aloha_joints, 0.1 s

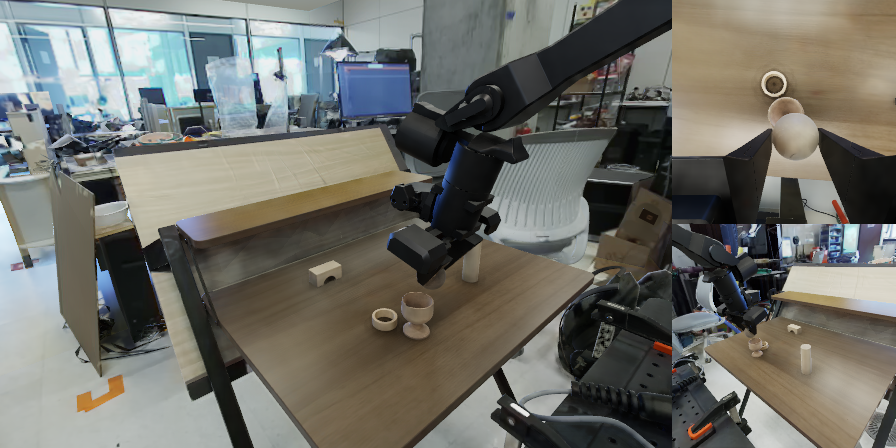R joints 7 117 85 -42 0 -1, 443 54 109, 29 4 -96, 13 -99 0, 38. Camera 154 415 360, 77 -53 -36, -58 -82 -4
[0.119, 2.034, 1.490, -0.736, -0.007, -0.011, 0.45]

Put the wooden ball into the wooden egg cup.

[0.134, 2.101, 1.537, -0.717, -0.002, 0.005, 0.38]
